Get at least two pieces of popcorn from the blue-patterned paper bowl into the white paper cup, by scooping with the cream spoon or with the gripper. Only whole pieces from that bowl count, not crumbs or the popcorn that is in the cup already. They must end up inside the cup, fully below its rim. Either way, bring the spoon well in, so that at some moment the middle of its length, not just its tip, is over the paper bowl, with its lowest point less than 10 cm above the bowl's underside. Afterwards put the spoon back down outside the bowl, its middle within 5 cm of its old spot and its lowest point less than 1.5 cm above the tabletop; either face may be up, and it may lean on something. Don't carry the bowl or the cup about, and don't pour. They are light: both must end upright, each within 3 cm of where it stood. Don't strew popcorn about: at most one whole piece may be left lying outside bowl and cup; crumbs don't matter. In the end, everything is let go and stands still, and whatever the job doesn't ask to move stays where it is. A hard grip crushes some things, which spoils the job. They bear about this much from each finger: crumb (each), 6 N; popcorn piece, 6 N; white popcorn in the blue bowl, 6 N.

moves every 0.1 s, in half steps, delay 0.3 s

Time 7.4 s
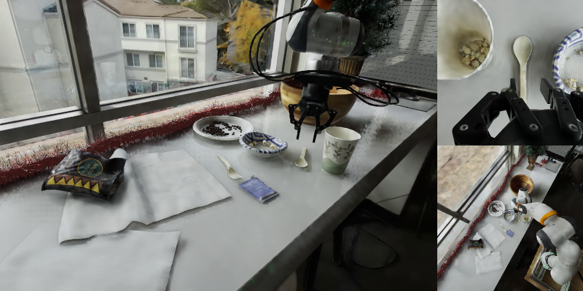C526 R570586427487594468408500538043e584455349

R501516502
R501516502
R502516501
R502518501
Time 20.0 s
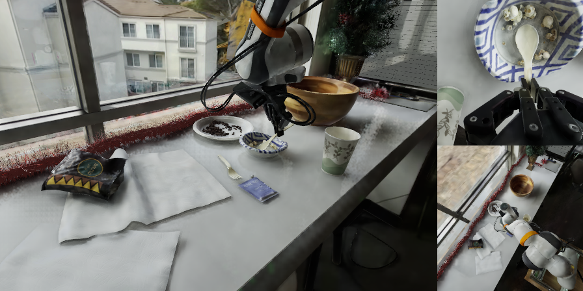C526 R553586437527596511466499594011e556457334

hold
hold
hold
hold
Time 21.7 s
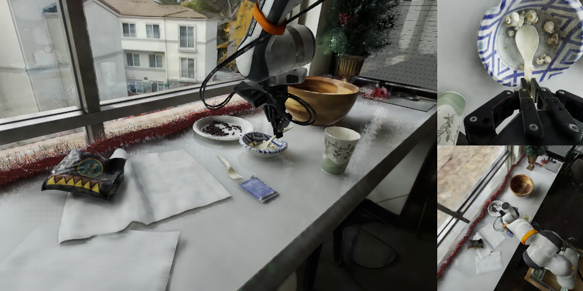C526 R552587436522597508467499594011e558456335

R489508497496500516490
R491508498495500518490
R493506498494500521490
R493506496492500523490
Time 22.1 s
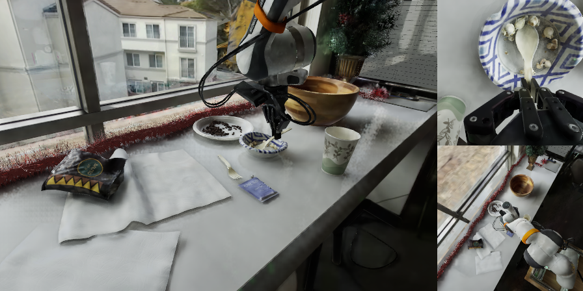C526 R550588436518598507467500594011e559456336

R491504497492500523490
R491504497494500523490
R488504495494502523490
R488504493492502521490
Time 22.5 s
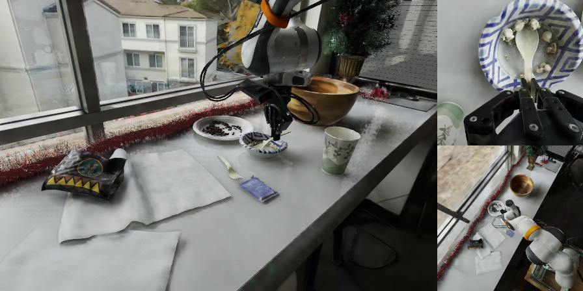C526 R550589435508600503467500594011e563455339

R487504491492500521490
R487502491491500519490
R486502489491500519490
R488500489491502517490
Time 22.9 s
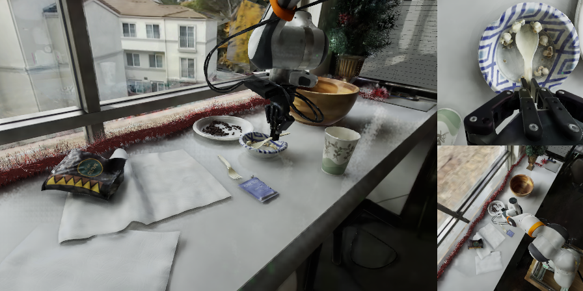C526 R549589436497600500467499594011e568454341

R488498489489502518490
R493496490487500521490
R493494492488500522490
R496490495488500522490
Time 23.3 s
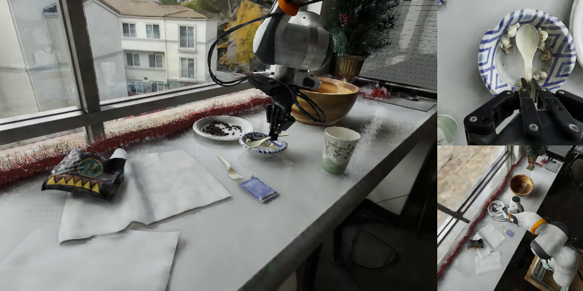C526 R547589435486599498467497594011e572454343

R499488496487500521490
R499486496487500521490
R497484497487500521490
R495482497487502521490
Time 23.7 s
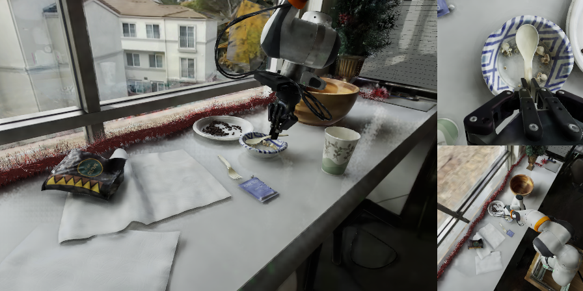C526 R547587435477597494467498594011e576453344

R495480497489502520490
R495478497489502518490
R494474495489500518490
R494470495489500518490
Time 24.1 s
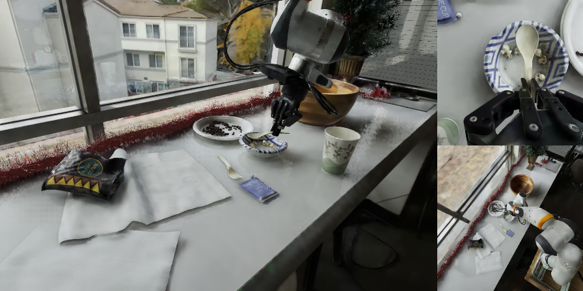C526 R548584435466594491467498594011e581452345

R494466495489500518490
R495470497490502516490
R495476497491502511490
R494488495492502507490
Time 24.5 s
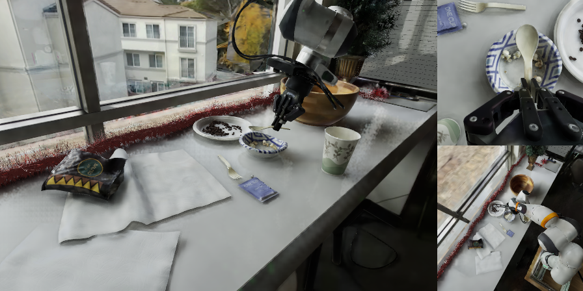C526 R548579435460591488467498594011e584451346

R494498494493500504490
R494506494493500504490
R494508494492502502490
R496508495492502502490
